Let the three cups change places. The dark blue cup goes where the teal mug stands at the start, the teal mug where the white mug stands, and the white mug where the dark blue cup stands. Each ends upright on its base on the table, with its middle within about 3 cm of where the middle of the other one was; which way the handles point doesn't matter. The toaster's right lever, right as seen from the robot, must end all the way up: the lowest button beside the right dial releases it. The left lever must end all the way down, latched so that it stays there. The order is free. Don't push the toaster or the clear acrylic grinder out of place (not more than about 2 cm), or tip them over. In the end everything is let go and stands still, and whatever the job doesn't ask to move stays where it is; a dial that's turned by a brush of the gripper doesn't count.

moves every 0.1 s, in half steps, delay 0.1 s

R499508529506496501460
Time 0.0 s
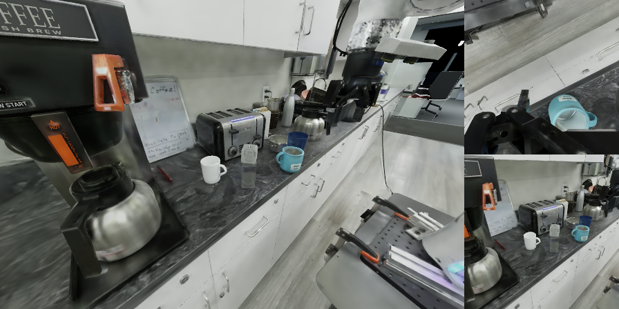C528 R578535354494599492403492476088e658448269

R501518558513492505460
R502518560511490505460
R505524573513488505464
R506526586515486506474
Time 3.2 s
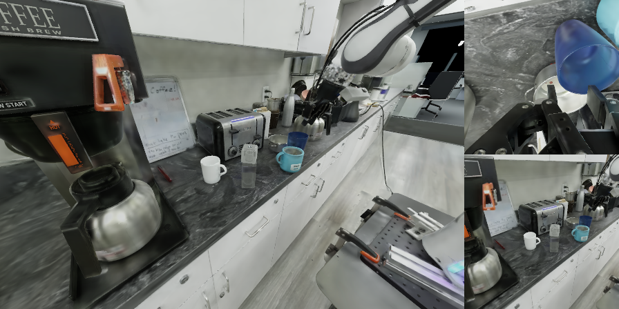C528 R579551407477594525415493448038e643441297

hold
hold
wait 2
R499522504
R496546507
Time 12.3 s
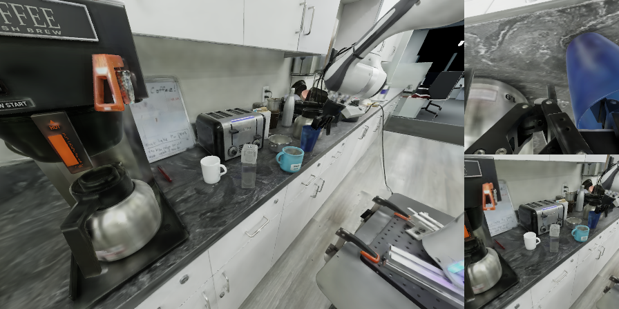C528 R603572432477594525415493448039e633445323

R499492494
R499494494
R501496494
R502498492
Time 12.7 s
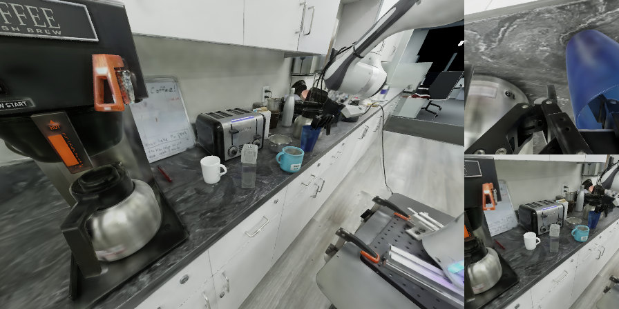C528 R603571433477594526415493448038e633445322

R502466492
R502432492
R485396484
R467374474496500501500
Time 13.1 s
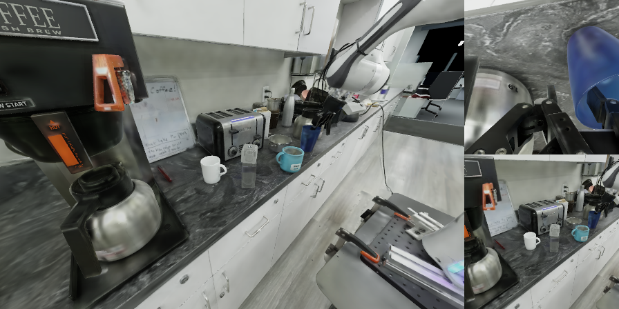C528 R603566433478594527415495447039e635444319

R443400462
R427436454494500501500
R415472449494500499500
R412498448493498496500
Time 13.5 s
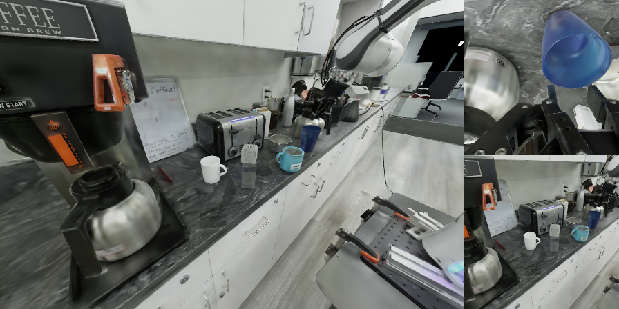C528 R596551429477594527416495445039e640442310

R412508446493498496500
R414508449493500496500
R415506449495500497500
R415504449495500495500
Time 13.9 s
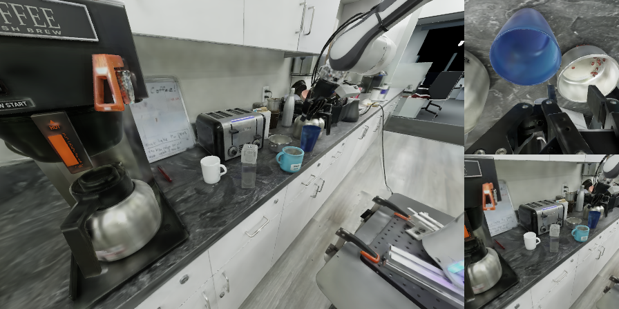C528 R582551422478594525418495443039e639441308

R415504449495500495500
R415504451495500497500
R415504451495500497500
R416504455495500495500
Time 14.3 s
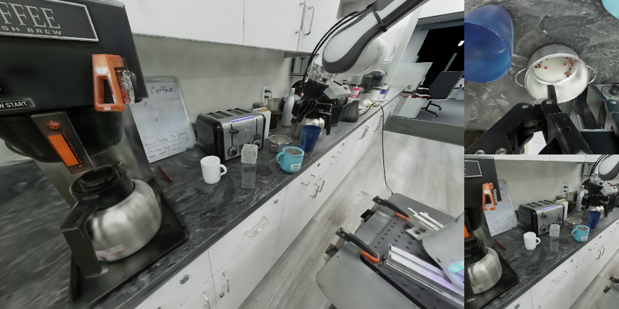C528 R569551414479595523419496441039e637441307

R414504457495500495500
R411504458493500494500
R411506460493500494500
R408508464493500494500
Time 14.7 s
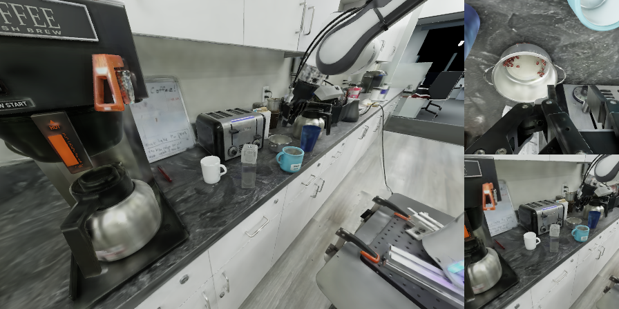C528 R557551406479595523421497439038e635441306

R405510465493502494500
R405512465493502494500
R403516467491502494500
R403518467492500492500
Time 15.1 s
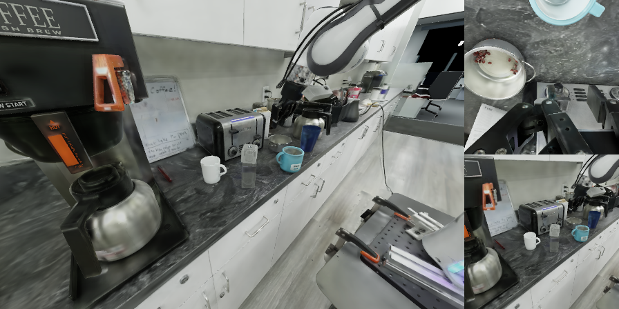C528 R544550399480596522422498438038e632442307

R403520467494500492500
R401522466494500492500
R401524466493502494500
R401526466493502494500
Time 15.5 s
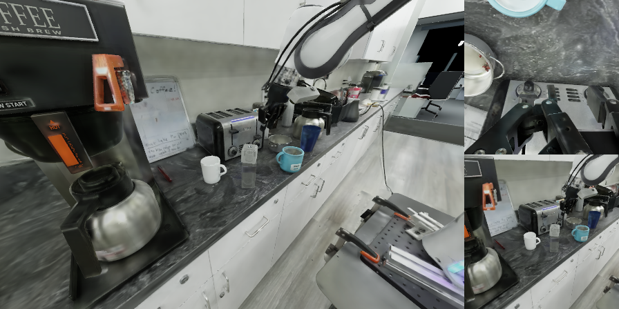C528 R531551392481596521423499436038e627443310

R401530468493502494500
R401532468493502494500
R401534468493502494500
R401534468493502494500
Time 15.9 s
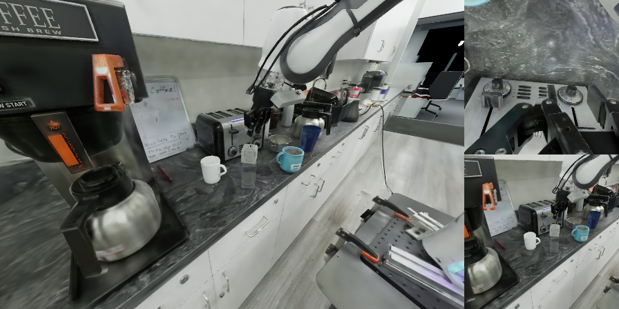C528 R518554386482596519424499435038e620445313

R399534468493502494500
R399534468494502492500
R399534468494504492500
R405534469493504494500
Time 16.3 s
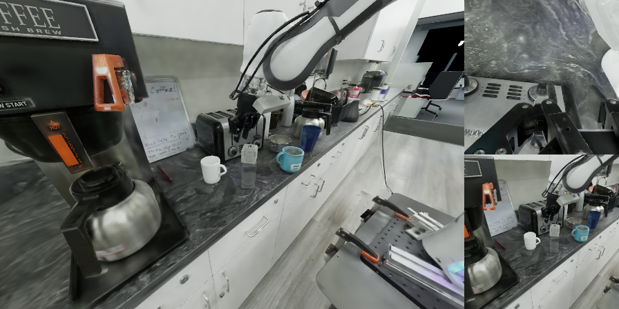C528 R505556380483597518426500433038e613448317

R415532476495504495500
R428530481495504495500
R445526489495504495500
R453522491495504495500
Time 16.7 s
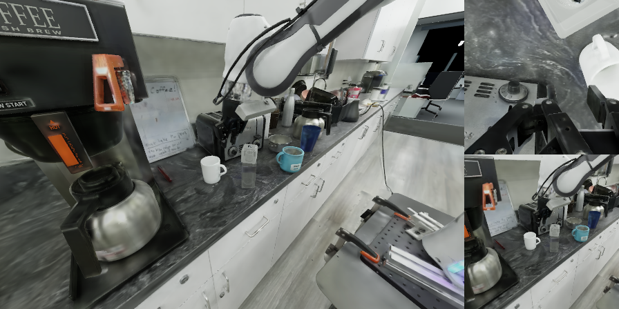C528 R495559375484597518426500433038e606452319

R461520493495504495500
R463518493495504497500
R467518492495504497500
R469518493495506497500
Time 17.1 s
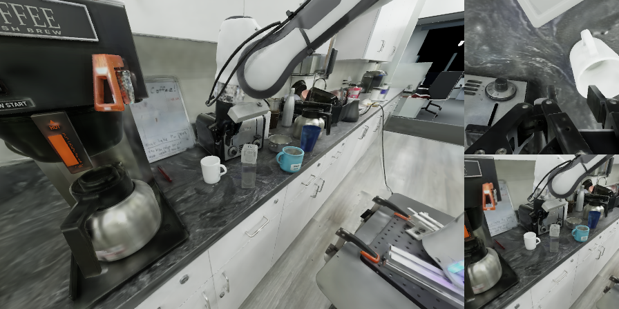C528 R490560374484597517427500432038e603454320

R471518493495506495500
R471518493495506495500
R473518494497504495500
R478518497497504497500
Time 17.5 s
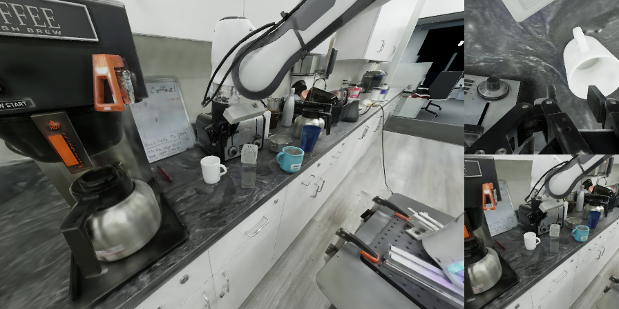C528 R487561372484597517427500432038e601455321

R484516498497506497500
R488516499495506497500
R489514502495506497500
R490514500495506497500
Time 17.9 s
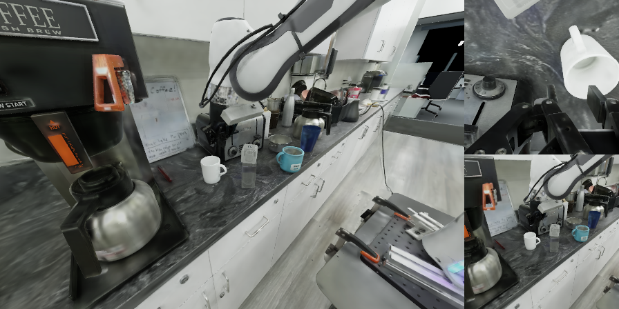C528 R486561372484597517427500432038e600456321

R490514500495506497500
R490512500497504497500
R492510500
R496506501
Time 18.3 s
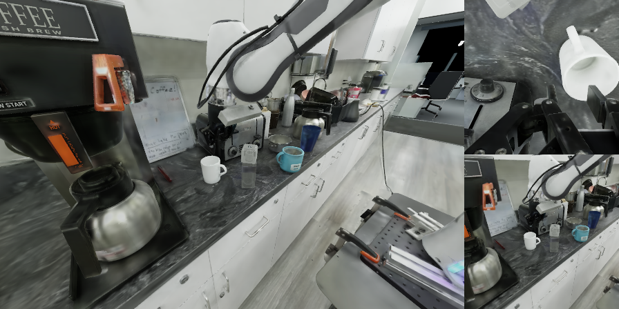C528 R485562372486598516425500433038e599457322

hold
R503498503
R503496503
R504496501
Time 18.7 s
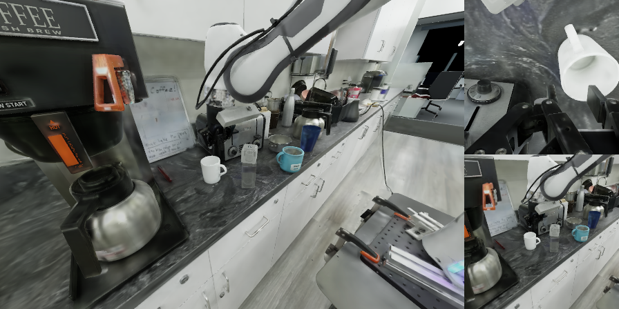C528 R485563372486598515425500434038e598458323

R504498499
R505498497
R505498497
R504498499
R504498499
R504498499
R504498499
R504498499
R504498499
R504498499
R504500499
R504500499
hold
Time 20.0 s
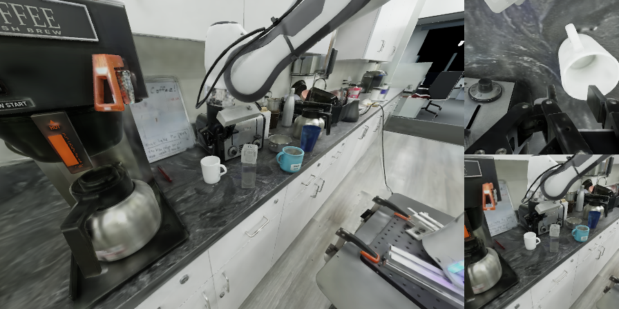C528 R485563372486598516425500434038e598458322

hold
hold
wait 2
R497526503
R495550505
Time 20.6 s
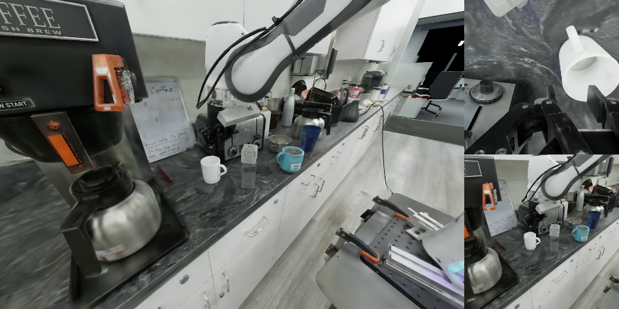C528 R485563372487598516425500434038e598458322

R492568506
R486578507
R482576506
R482570506
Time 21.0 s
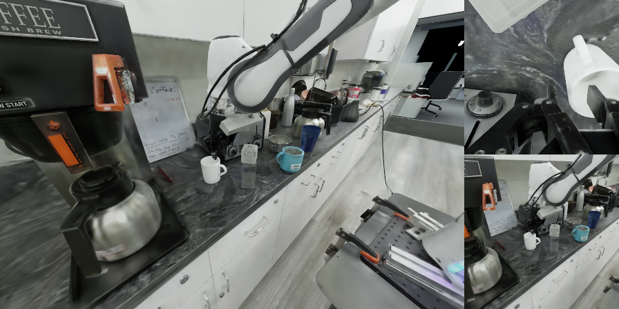C528 R487570372488598515426501433038e597459324

R480550506501502504489
R481534504501502504489
R481518504501500504465
R483512504501500504473
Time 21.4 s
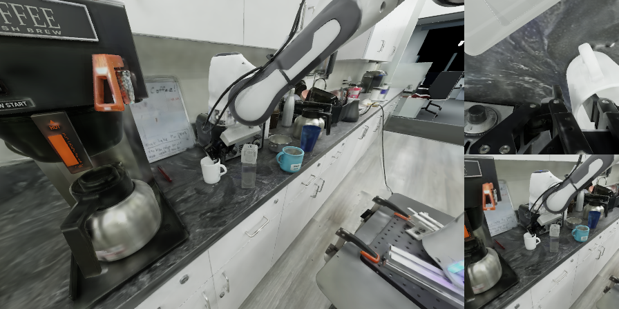C528 R487577372488598515425501433026e595461325

R483510504501500502476
R483510502501500502486
R485510503501500502493
R485510503501500502493
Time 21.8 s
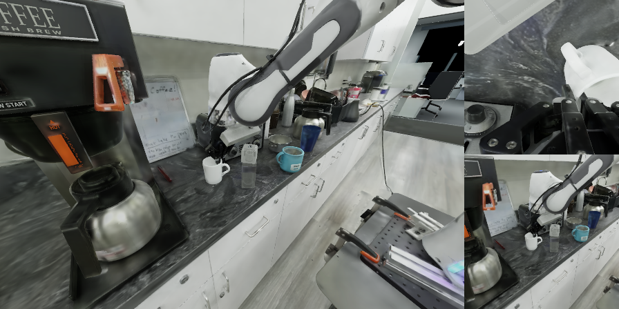C528 R486577372487598515425501433007e595462325

R485510503501500502493
R487510503
R489512504
R489512504
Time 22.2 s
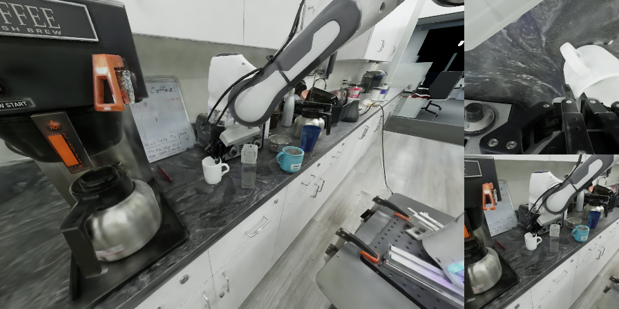C528 R486577372487598516426500433007e594462325

R491512502
R493480503
R496448501
R498450501
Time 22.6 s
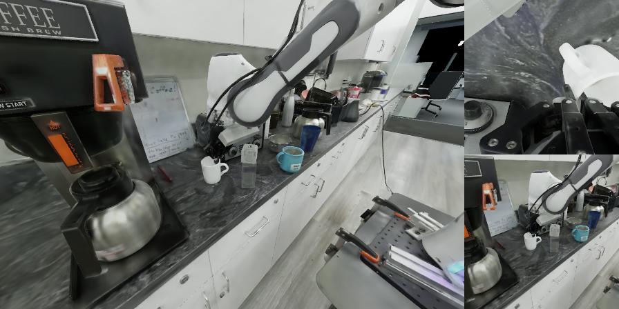C528 R485576373486598516426500433007e594462325

R500454500
R505462495
R508466494
R510468492
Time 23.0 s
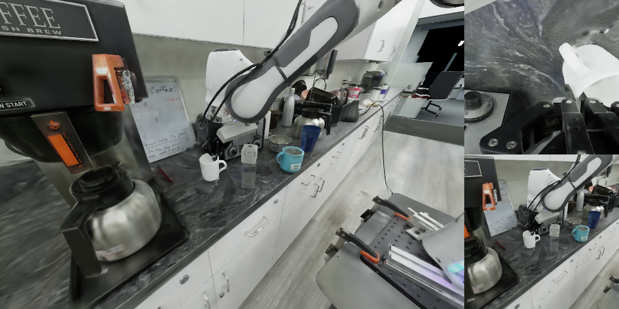C528 R483574374486598516425500433007e594462325

R508472492
R506480491
R504490493
R503500495
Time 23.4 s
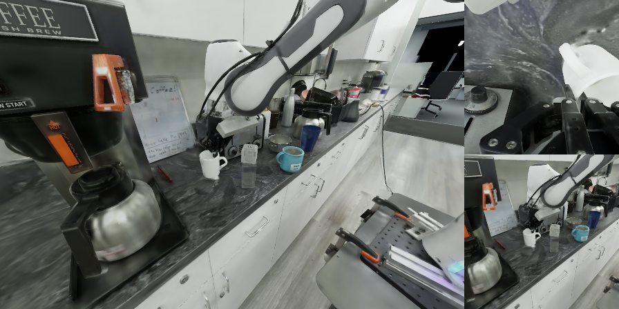C528 R484570373487598517425501434007e595460324

R504506499
R504508501
R504506501
R501504502
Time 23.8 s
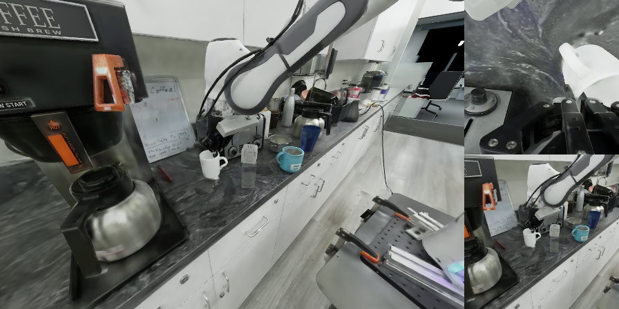C528 R485570372487598516425501434007e596460324

hold
hold
hold
hold
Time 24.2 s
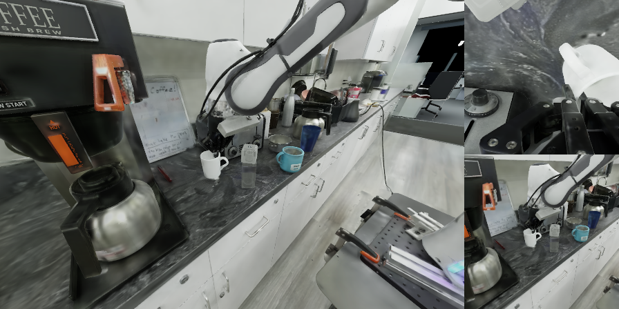C528 R485570373487598516425501433007e596460324

R496500499
R496500499
hold
hold
hold
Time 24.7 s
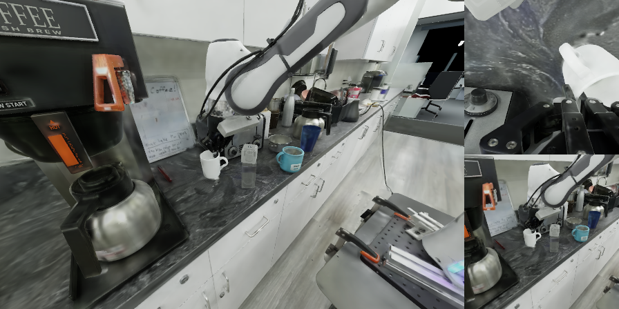C528 R485570372487598516425500433007e596460324

hold
R509466506
R518432512
R530390520
R542360522
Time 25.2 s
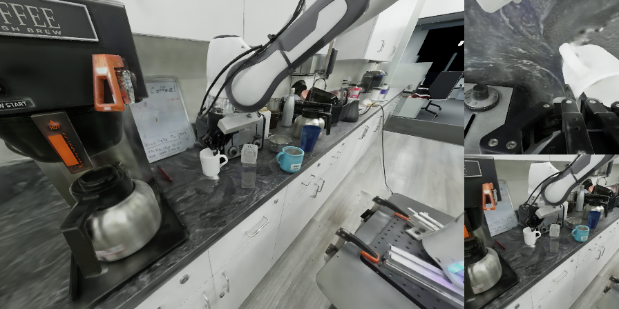C528 R485566374485598515425499433007e598459323

R554348523
R558346524
R579370529499506496494
R599394534499508496494
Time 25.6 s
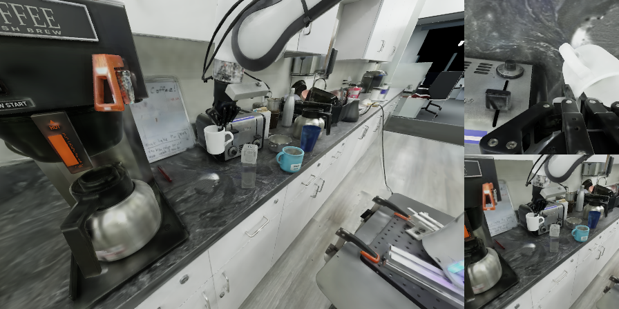C528 R491545378485597516425499434007e607452320

R609434534499510496494
R614466531499512496494
R615486525499512496494
R585496514499508496494
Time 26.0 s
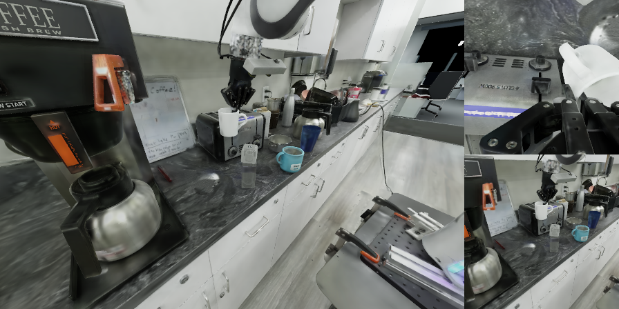C528 R504534385486598517422499438007e616447315

R583496514499508498494
R583496516500510498494
R593494524500510500494
R573492520502508500494
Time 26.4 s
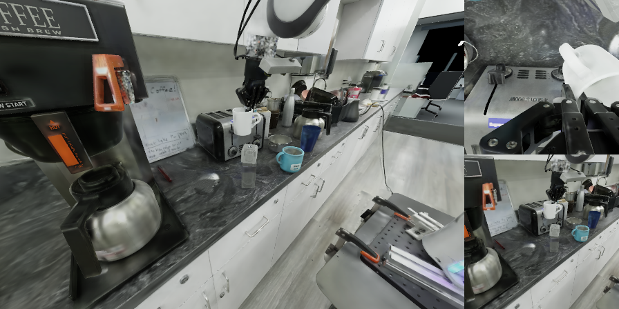C528 R516535387488598516419500441007e621445312

R577492520502508500494
R579492521502510500494
R591492524500510500494
R572492519500508502494
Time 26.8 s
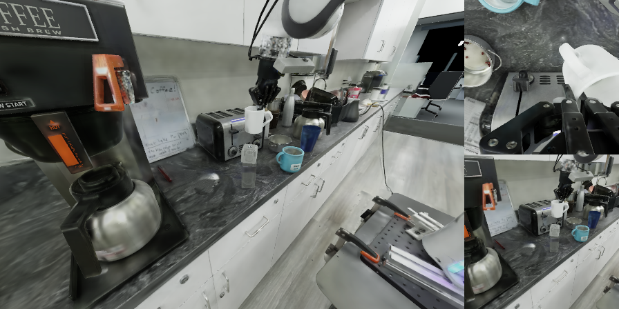C528 R527535391490598517417501445007e627443309

R573490520501508502494
R577490520501508502494
R589492525501510502494
R570492519501508502494
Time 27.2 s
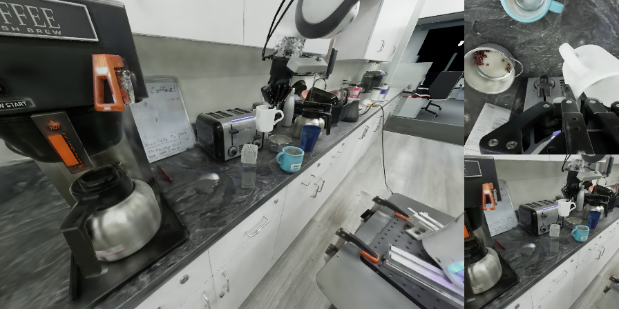C528 R538535395490598517414500449007e631442306

R571492521501508502494
R575492520502508500494
R587492525502510500494
R567490520502508500494
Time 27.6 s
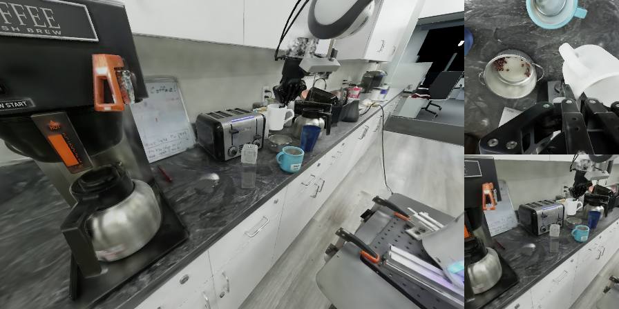C528 R549535398491598518412500453007e635441303

R571492521501508502494
R575494522501508502494
R586496527501510502494
R567496520501508502494
